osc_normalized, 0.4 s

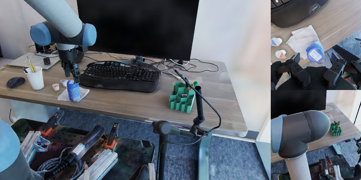R 531 161 119, 0 0 -100, -52 -86 1, 85. Camera -167 -359 561, 82 24 -53, 28 -96 0

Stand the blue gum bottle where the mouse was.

[-0.001, -0.001, -0.125, 0.000, 0.000, 0.000, -1.00]
